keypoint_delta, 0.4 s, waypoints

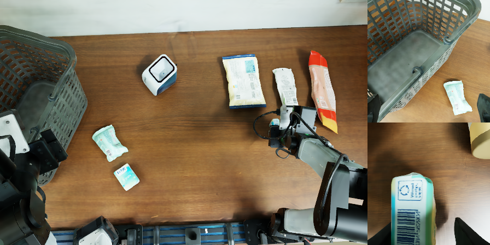R 321 894 305, 1 90 44, 100 0 -2, 48. L -317 544 170, -32 62 71, 91 0 41, 89. Camera 919, 0 93 36, 100 0 0

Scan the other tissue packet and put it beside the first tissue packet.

R482413488504501499495499502 L500500500504501502496500498
